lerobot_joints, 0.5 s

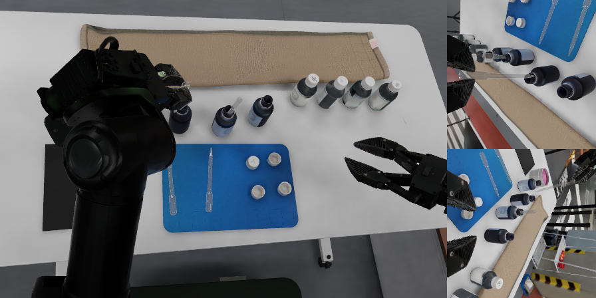R joints -4 -78 44 -115 -51 -7 9, 403 -196 183, 57 67 -47, 76 -64 0, 36. L joints -16 10 -5 -116 131 -44 89, 507 137 245, 42 -56 -71, 87 47 15, 10. Camera 147 209 855, 36 -20 -91, -8 -98 18
{"right_j1.pos": -4.3, "right_j2.pos": -78.4, "right_j3.pos": 44.0, "right_j4.pos": -114.7, "right_j5.pos": -51.1, "right_j6.pos": -6.7, "right_j7.pos": 8.7, "right_grip.pos": 38, "left_j1.pos": -16.5, "left_j2.pos": 9.7, "left_j3.pos": -5.2, "left_j4.pos": -116.1, "left_j5.pos": 131.4, "left_j6.pos": -44.4, "left_j7.pos": 89.2, "left_grip.pos": 11}

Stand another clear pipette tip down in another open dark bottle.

{"right_j1.pos": -4.3, "right_j2.pos": -78.4, "right_j3.pos": 44.0, "right_j4.pos": -114.7, "right_j5.pos": -51.1, "right_j6.pos": -6.7, "right_j7.pos": 8.7, "right_grip.pos": 39, "left_j1.pos": -21.1, "left_j2.pos": 8.8, "left_j3.pos": -3.8, "left_j4.pos": -111.9, "left_j5.pos": 138.2, "left_j6.pos": -56.0, "left_j7.pos": 84.3, "left_grip.pos": 0}
